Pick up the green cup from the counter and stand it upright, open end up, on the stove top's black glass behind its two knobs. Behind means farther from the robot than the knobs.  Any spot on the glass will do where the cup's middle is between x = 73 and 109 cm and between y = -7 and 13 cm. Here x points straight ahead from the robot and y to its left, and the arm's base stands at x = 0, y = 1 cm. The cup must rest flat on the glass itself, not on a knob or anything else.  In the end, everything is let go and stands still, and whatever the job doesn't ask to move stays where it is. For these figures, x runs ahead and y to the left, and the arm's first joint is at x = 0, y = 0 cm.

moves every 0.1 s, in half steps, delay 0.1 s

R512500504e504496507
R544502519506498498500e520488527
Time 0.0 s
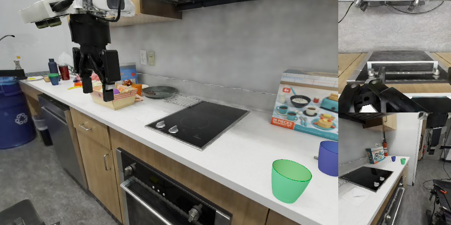C522 R458533348495600497426499567088e384450259

R598506535511498496500e544478557
R663512547517496494500e574470591
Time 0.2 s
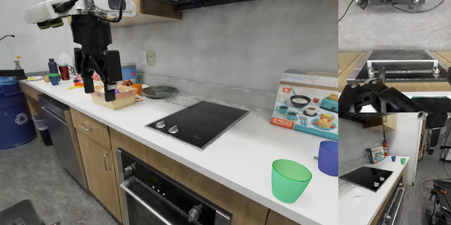C522 R461533350497600500425498567088e385449261

R724526546518496492500e609466620
R775546535517496488500e645472639
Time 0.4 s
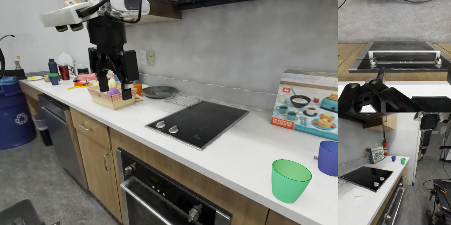C522 R471534353500600504425498566088e388447265

R711542525510498492500e621482610
R730556508510498491500e640498610
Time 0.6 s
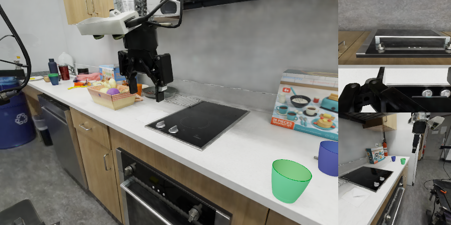C522 R494538354505599509425498566088e399445275

R752568486510496484500e652514603
R697550485508496485500e618516575
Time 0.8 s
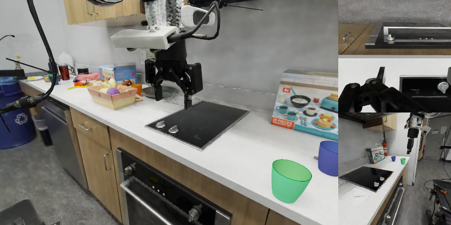C522 R510542354508599511424499565088e408445282

R717566455503498482500e633528570
R721576437499498479500e638540562
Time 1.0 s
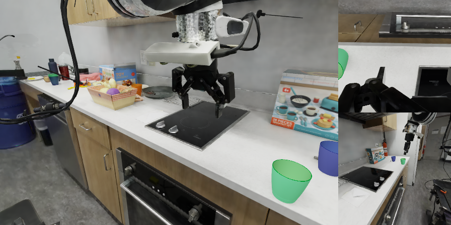C522 R522546351512599512424501566088e415446286

R726580419499498477500e640550555
R701580414498496480500e630554543
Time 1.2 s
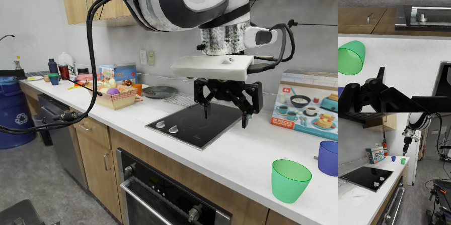C522 R541552344519597512425507566088e426449291

R647562434497496486500e599546531
R587534471499496492500e561530520
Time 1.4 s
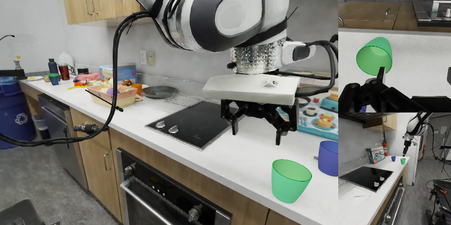C522 R554559336523597510425511565088e434452293

R544508498
R520492510
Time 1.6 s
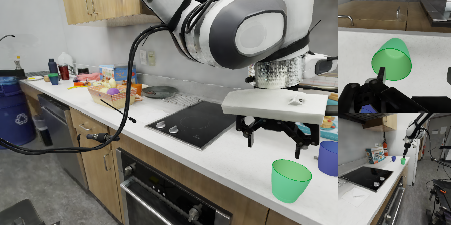C522 R558562335524597510425512565088e438454294

R511488509
R506490506
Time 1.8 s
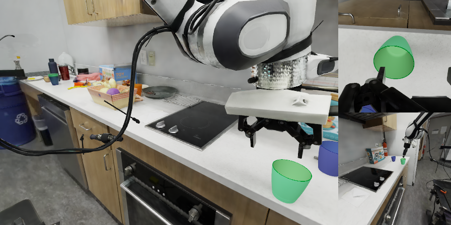C522 R559561335524596510425512565088e438455295

R504496505
hold
